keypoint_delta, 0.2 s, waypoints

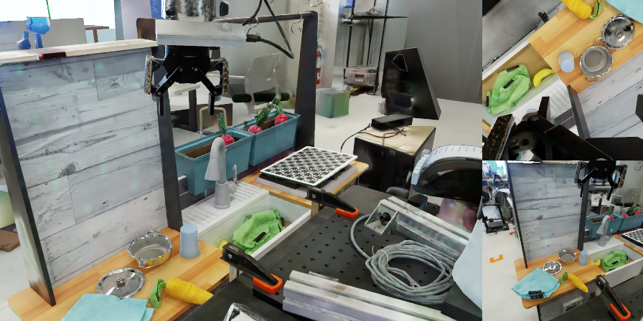R -102 201 710, -8 99 9, -96 -5 -26, 84. Camera 554, 0 38 92, 100 0 0

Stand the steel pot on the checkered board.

R455624519483509458480485536
